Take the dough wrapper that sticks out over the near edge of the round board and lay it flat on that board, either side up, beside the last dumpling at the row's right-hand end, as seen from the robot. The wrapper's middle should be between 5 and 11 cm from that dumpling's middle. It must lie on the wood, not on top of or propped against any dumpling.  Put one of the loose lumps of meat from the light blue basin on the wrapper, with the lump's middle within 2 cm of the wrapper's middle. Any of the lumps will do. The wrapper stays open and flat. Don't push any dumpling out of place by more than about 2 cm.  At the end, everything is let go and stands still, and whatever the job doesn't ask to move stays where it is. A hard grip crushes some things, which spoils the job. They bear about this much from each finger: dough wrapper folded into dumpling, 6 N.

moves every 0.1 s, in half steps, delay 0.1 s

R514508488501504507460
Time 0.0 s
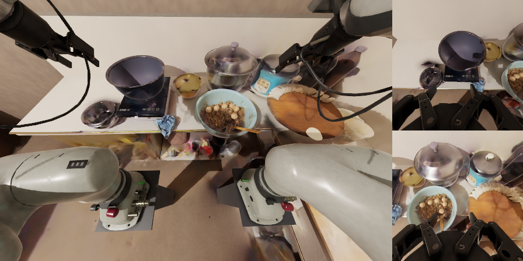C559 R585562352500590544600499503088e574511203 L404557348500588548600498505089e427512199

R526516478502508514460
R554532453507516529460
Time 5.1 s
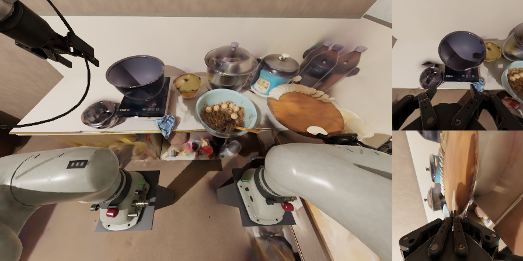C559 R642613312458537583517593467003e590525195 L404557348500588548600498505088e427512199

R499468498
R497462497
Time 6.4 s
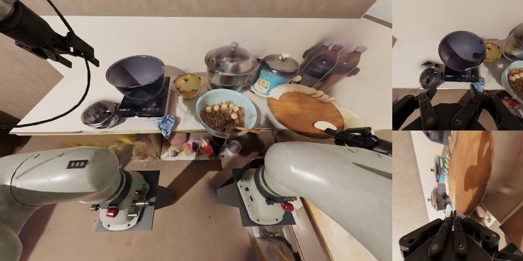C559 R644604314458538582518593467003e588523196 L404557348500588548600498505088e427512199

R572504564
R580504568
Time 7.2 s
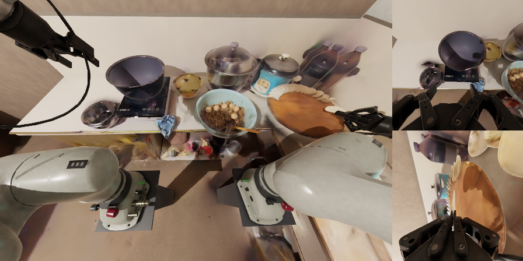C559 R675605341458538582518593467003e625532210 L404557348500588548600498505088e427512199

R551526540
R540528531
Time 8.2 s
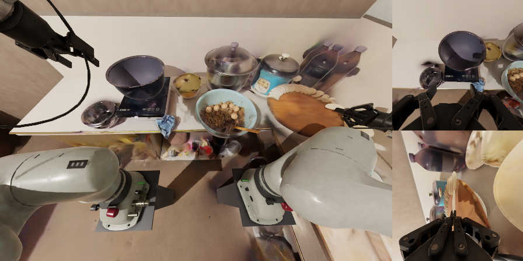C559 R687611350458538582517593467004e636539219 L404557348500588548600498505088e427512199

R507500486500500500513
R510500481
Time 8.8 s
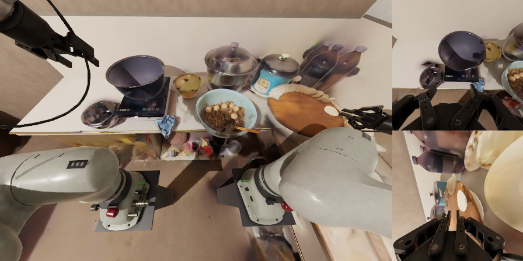C559 R689609345457537582517593467018e634539217 L404557348500588548600498505088e427512199

R417454506482498489500
R390468508473500484500
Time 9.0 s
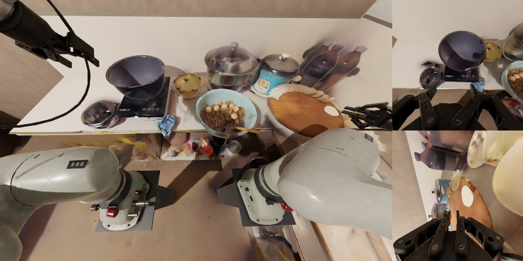C559 R684603345457540581519592465018e630533215 L404557348500588548600498505088e427512199

R370488510467500481540
R375496511467500481540
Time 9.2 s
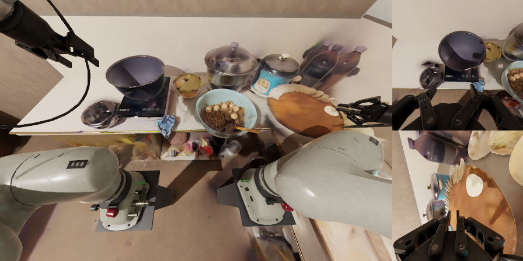C559 R672601346459552575525586455019e623523216 L404557348500588548600498505088e427512199

R379504510469500482540
R377506512470500481533
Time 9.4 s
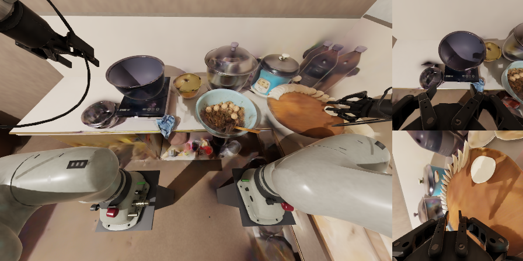C559 R658600347462562568531578446034e614512218 L404557348500588548600498505088e427512199

R379506510470500481524
R379506507470498481515
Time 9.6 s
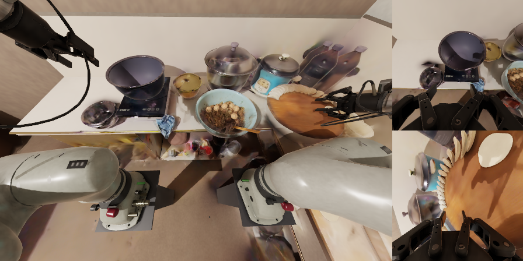C559 R649601349465570563535572440047e608506220 L404557348500588548600498505088e427512199

R380504509469498482507
R380506509469500482500
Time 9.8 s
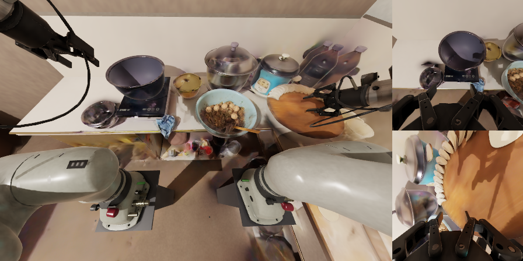C559 R632601350470580552542560432062e597500223 L404557348500588548600498505088e427512199

R380508509469500479500
R382510510469500479500
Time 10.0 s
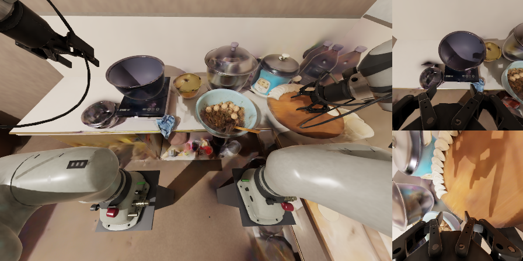C559 R619602351475587542546549426062e590496225 L404557348500588548600498505088e427512199

R383514512469500479500
R384520511469498482500
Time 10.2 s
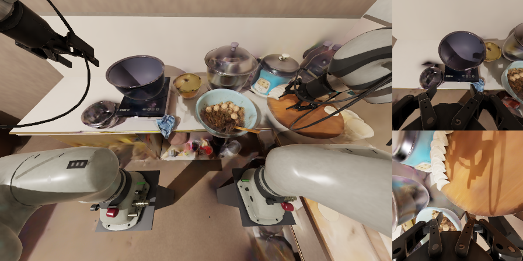C559 R606603352482593532550537421062e585494228 L404557348500588548600498505088e427512199

R384526511469498482500
R384528513469498482500
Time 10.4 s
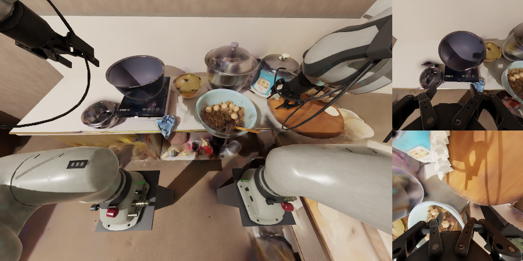C559 R594605353488597521553524418062e582491234 L404557348500588548600498505088e427512199

R388532515470498481500
R394536516473498484500
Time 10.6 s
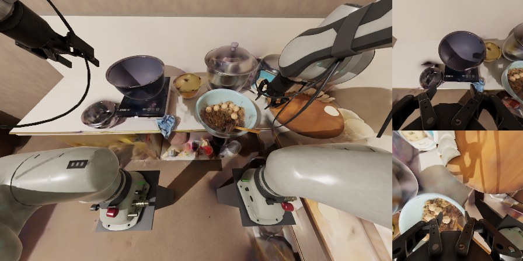C559 R581608354494599510555511417062e580488242 L404557348500588548600498505088e427512199

R414534511485500492500
R430528511
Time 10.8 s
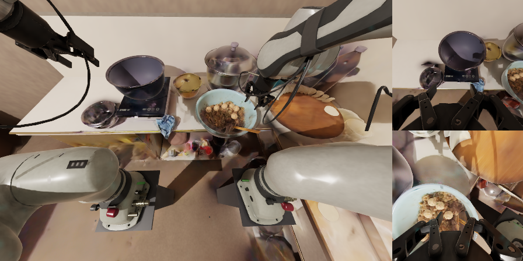C559 R570611356500600501556501417062e577486251 L404557348500588548600498505088e427512199

R456518504
R467516502
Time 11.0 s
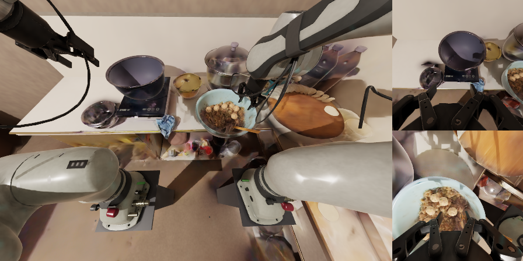C559 R564614357500600500556500417062e576485255 L404557348500588548600498505088e427512199

R486510502
R494506502
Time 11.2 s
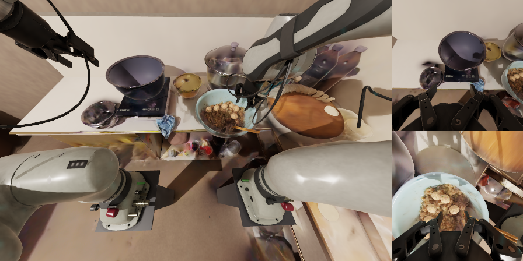C559 R562615357500600501556500417062e576485256 L404557348500588548600498505088e427512199

hold
hold
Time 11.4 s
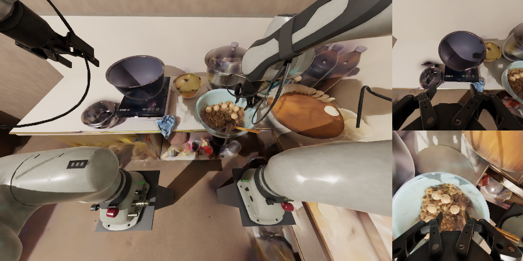C559 R561615357500600501556501417062e576485257 L404557348500588548600498505088e427512199

R499504498
R499504498
R499504498
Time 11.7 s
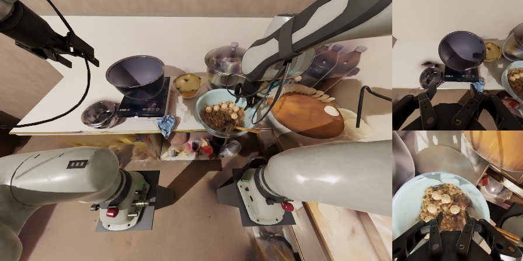C559 R561615357500600500555501417062e576485257 L404557348500588548600498505088e427512199

hold
hold
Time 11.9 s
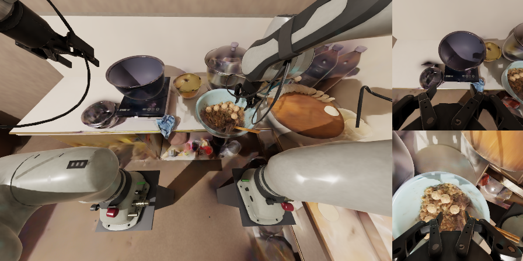C559 R561615357500600500555500417062e575485257 L404557348500588548600498505088e427512199

hold
R495514497
R489528494
R484550490
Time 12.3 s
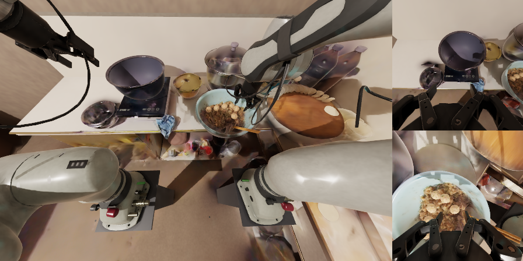C559 R561617357500600500556500417062e575485258 L404557348500588548600498505088e427512199

R481560490
R486558493
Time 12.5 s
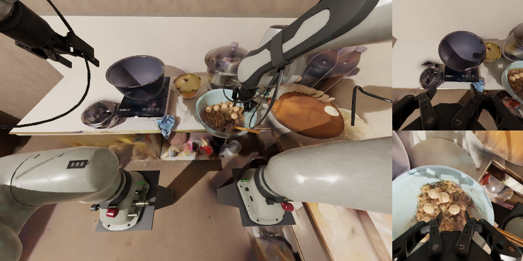C559 R559622355500600500556500417062e574485262 L404557348500588548600498505088e427512199

R493550498
R500538503
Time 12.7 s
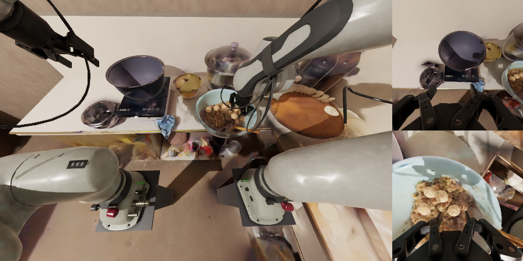C559 R558629355500600500556500417062e573485267 L404557348500588548600498505088e427512199

R500532500
R500520500
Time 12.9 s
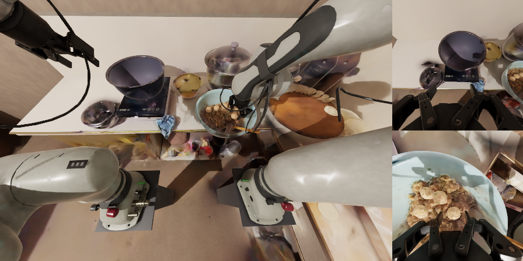C559 R558632355500600500555500417062e572485271 L404557348500588548600498505088e427512199

R500512500
R498504501
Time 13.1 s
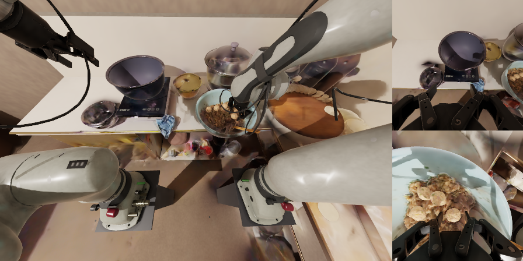C559 R558634355500600500555500417062e572485274 L404557348500588548600498505088e427512199

hold
hold
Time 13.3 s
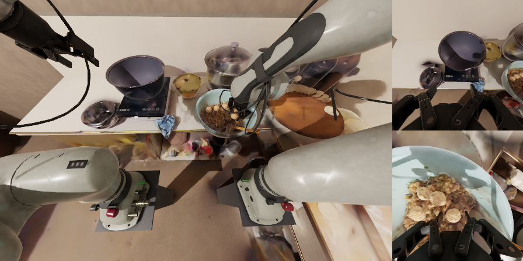C559 R558635355500600500555500417062e572485274 L404557348500588548600498505088e427512199

hold
hold
R500500500500500500460
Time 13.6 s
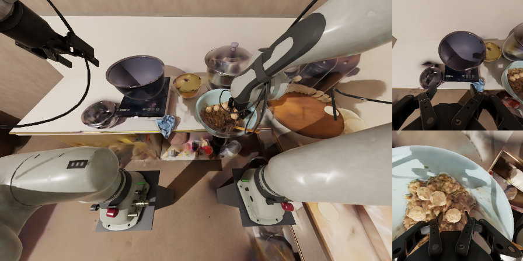C559 R558635355500600500555500417062e572485274 L404557348500588548600498505088e427512199

R500500500500500500460
R500500500500500500460
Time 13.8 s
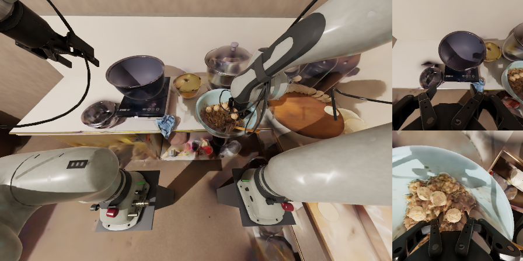C559 R558635355500600500555501417055e572485274 L404557348500588548600498505088e427512199

R500500500500500500460
R500500500500500500460
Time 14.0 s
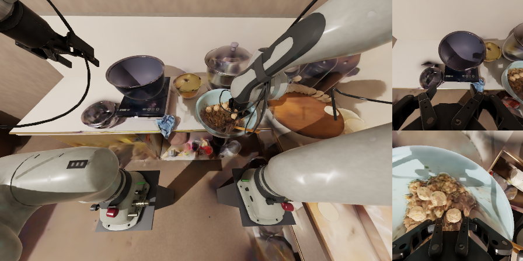C559 R558635355500600500555501417037e572485274 L404557348500588548600498505088e427512199

R500500500500500500467
R500500500500500500468
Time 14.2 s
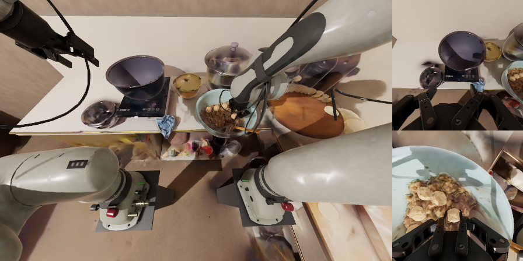C559 R558635355500600500555501417032e572485274 L404557348500588548600498505088e427512199

R500500500500500500468
R500500500500500500468
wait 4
R502488499
R503474500
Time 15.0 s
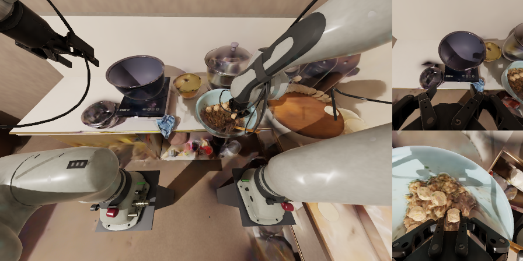C559 R558635355500600500555501417032e572485274 L404557348500588548600498505088e427512199

R507442499
R513420499
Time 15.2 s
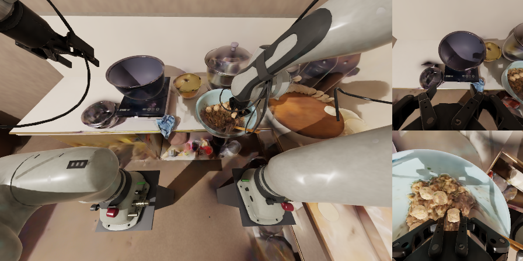C559 R558631355499600501555501417032e573485270 L404557348500588548600498505088e427512199

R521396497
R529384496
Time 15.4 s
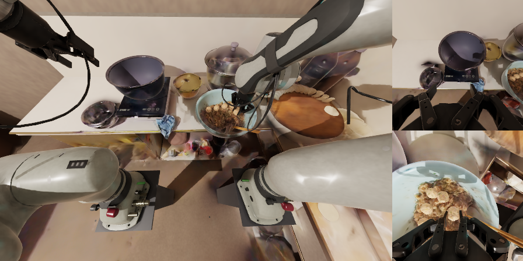C559 R559622355499600501555501417028e574485261 L404557348500588548600498505088e427512199

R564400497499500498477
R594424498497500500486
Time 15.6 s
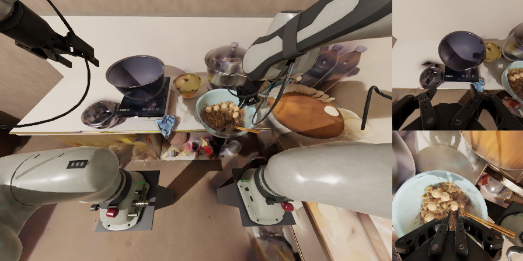C559 R562610355499600501555501417011e576486251 L404557348500588548600498505088e427512199

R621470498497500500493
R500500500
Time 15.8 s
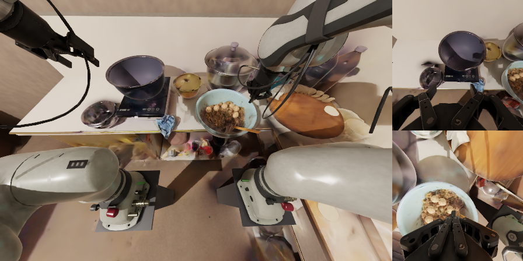C559 R573603355499600500555501417000e577486246 L404557348500588548600498505088e427512199

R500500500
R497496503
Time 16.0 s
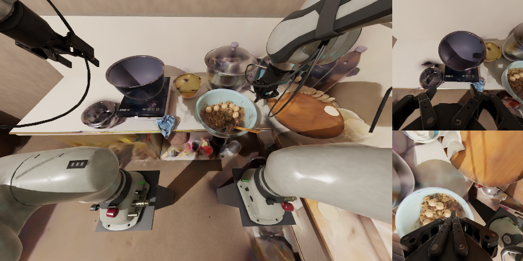C559 R574603355499600500556500417000e577487246 L404557348500588548600498505088e427512199

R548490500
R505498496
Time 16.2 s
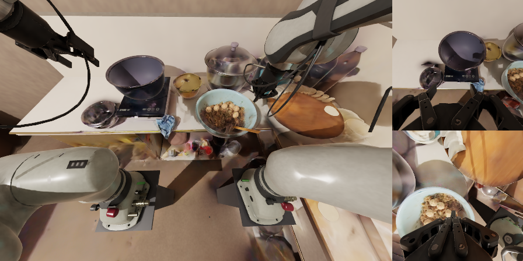C559 R577603356499600500555500417000e577486246 L404557348500588548600498505088e427512199

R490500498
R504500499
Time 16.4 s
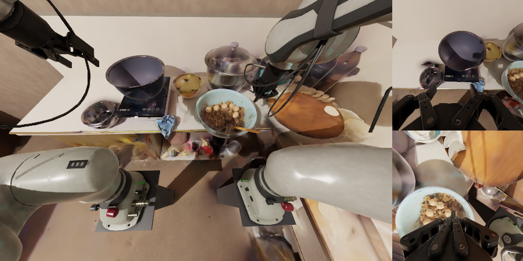C559 R576603356499600500556500417000e577486246 L404557348500588548600498505088e427512199

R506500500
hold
